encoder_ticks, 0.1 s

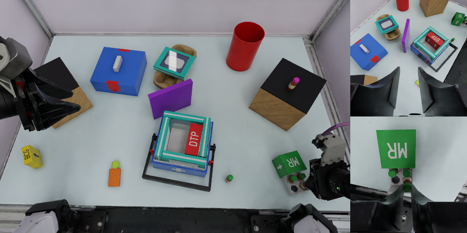R joints -49 47 30 -60 -26 -60, 121 -373 71, 47 13 -88, 26 -97 0, 14. L joints 10 58 75 -62 56 39, 225 221 334, 54 -75 -38, -81 -59 0, 36. Camera 0 -2 707, 45 2 -89, 2 -100 -1
1490,2579,2392,1363,1754,1361,14,2163,2707,2902,1340,2690,2497,36

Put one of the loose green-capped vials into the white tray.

1490,2580,2381,1374,1754,1361,0,2163,2707,2902,1340,2690,2497,36
